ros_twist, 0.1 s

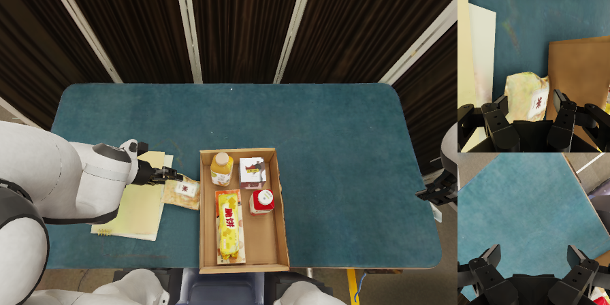R 332 -458 321, 0 0 -100, -85 53 0, 85. L 350 189 62, 7 -64 -77, 10 -76 64, 55. Camera 154 -7 870, 36 2 -93, 7 -100 1

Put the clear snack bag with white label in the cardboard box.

right_twist: {linear: {x: 0.000, y: 0.000, z: 0.000}, angular: {x: 0.00, y: 0.00, z: 0.00}}
right_gripper: {position: 0.085}
left_twist: {linear: {x: 0.006, y: -0.031, z: 0.013}, angular: {x: -0.35, y: -0.04, z: 0.02}}
left_gripper: {position: 0.047}
